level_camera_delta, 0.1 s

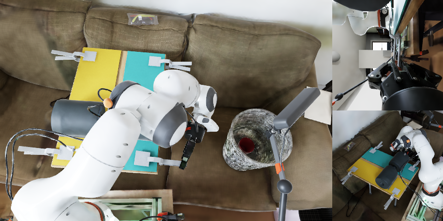R 120 893 194, -38 0 -92, 0 100 0, 21. Camera 1413, 6 90 43, 100 -6 0

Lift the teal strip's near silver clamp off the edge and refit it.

R502501502500500500479
